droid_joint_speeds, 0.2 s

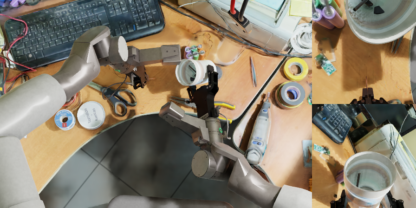R joints 28 26 -76 -89 9 35 -45, 513 -40 84, 96 13 -24, 27 -58 77, 64. L joints -84 27 116 -66 -48 26 -44, 511 112 39, 4 -32 -95, -99 -14 0, 0. Camera 115 57 1264, 26 2 -97, 7 -100 0

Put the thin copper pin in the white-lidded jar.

[0.00, 0.00, 0.00, 0.00, 0.00, 0.00, 0.00, 0.66, -0.19, 0.16, -0.33, -0.56, -0.20, 0.77, 0.24, 1.00]
